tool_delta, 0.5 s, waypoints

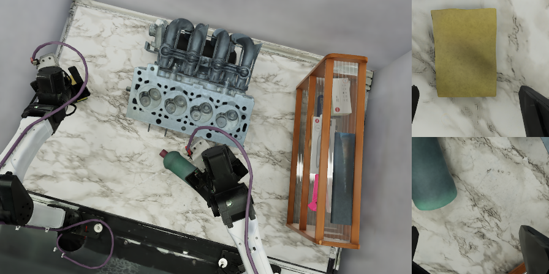R 39 882 9, -17 93 34, 76 -9 64, 87. L -459 984 295, -27 73 63, 93 1 38, 87. Camera 1072, 0 99 14, 100 0 0

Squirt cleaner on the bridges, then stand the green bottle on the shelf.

R516446564513479485501 L500500500
